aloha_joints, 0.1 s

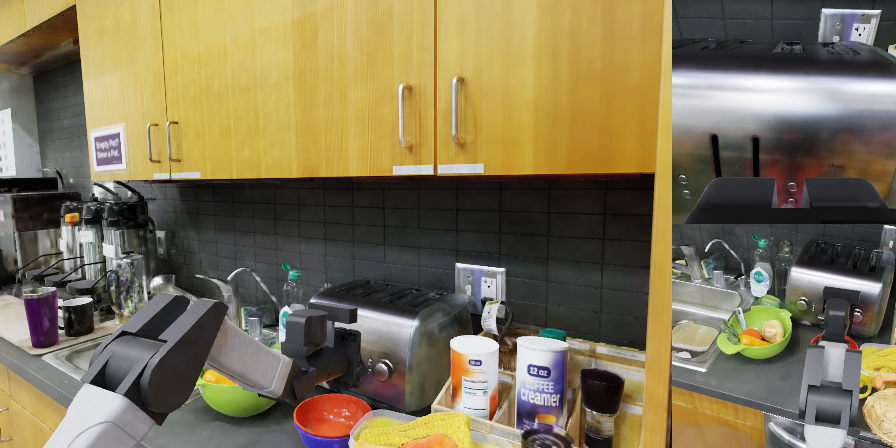R joints 8 143 104 31 7 0, 689 81 92, 99 2 -15, 3 -100 2, 0. Camera 0 -399 477, 78 61 -11, 61 -79 -3
[0.147, 2.502, 1.818, 0.538, 0.122, -0.007, 0.00]

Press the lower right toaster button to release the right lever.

[0.137, 2.512, 1.829, 0.525, 0.127, 0.008, 0.00]
